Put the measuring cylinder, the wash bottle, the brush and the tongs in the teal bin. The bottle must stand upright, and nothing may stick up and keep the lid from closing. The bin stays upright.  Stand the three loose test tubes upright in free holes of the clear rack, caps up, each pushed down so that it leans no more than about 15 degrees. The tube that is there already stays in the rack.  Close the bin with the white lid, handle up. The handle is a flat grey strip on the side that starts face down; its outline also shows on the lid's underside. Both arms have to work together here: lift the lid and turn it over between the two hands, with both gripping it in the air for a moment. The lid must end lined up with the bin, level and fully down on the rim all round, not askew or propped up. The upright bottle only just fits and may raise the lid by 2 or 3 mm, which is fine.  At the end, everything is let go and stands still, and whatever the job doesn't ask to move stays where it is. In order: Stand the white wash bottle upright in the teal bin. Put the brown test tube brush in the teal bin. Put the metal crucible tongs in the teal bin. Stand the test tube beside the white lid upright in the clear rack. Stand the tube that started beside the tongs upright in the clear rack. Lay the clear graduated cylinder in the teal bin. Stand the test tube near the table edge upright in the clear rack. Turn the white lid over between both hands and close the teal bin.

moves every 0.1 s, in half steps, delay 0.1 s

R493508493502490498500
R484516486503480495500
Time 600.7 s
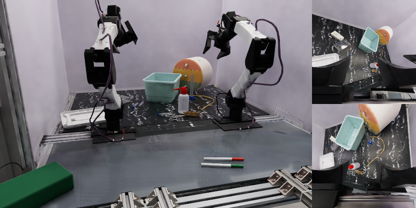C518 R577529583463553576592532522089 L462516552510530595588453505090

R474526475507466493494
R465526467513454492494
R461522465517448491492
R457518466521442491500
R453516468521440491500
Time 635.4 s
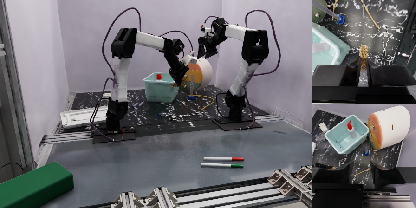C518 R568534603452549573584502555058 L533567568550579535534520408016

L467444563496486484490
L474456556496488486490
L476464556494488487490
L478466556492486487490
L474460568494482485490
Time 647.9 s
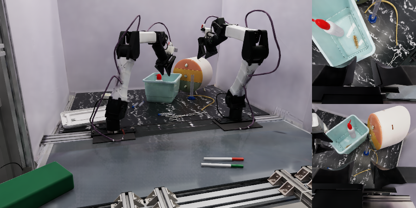C518 R568534603452549573584502555058 L517562594543580542571499429048

L523502408495530505500
L521504406497530505500
L517508407497528505500
L517516394495530505500
L522508412496526503500
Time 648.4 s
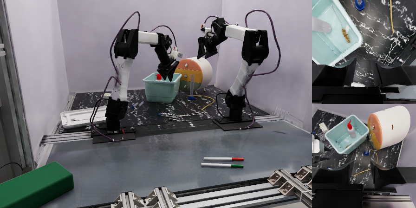C518 R568534603452549573584502555058 L520566580543584533561500421048

L522508416498526502500
L521514418498524502500
L519524404496526503500
L517516421498522500500
L518516427500520500500
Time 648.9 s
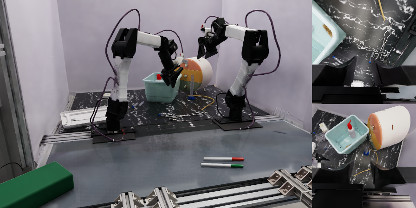C518 R568534603452549573584502555058 L523572563542588522549499413048

L520518428502518500500
L520528416502518500500
L518522427502516500500
L515524435502512498500
L516524443502508498500
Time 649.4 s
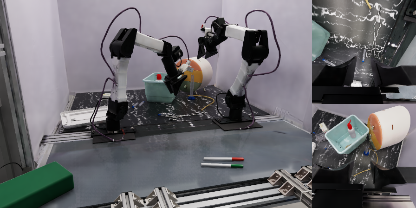C518 R568534603452549573584502555058 L527578551542589516539499408048

L514530441502508498500
L514528441502508500500
L512516458
L508512475
L508512483503500493500
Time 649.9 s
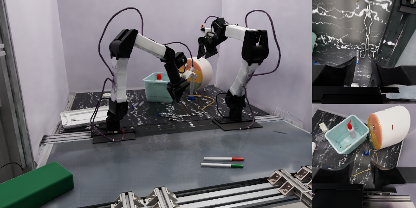C518 R568534603452549573584502555058 L529585543540591514534499406048

L506514485
L506514483
L506512483
L504514483
L504514483500502498500
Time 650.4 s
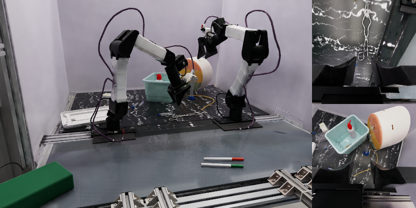C518 R568534603452549573584502555058 L530589541541590514534499406048

L504514485
L502510486
L500510486
L496510486
L496510486
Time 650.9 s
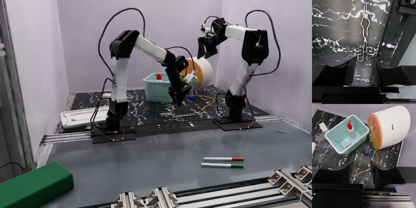C518 R568534603452549573584502555058 L531589541542589515534500406048

L496510486
L494510487
L494510487
L494510487
L494510487
L494510487
L494510487
L496510486
L496510486
L496506488
L497502492
L497502492
